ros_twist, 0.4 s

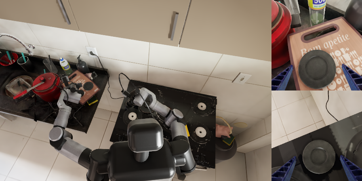R 499 40 11, 35 39 -85, 75 -67 0, 85. L 630 480 148, 75 26 -60, 34 -94 2, 98. Camera -141 22 1251, 52 -4 -85, -10 -99 -2

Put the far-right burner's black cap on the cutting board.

right_twist: {linear: {x: -0.095, y: -0.209, z: 0.094}, angular: {x: 0.01, y: 0.01, z: -0.29}}
right_gripper: {position: 0.086}
left_twist: {linear: {x: -0.070, y: -0.212, z: 0.063}, angular: {x: 0.02, y: 0.02, z: -0.56}}
left_gripper: {position: 0.097}
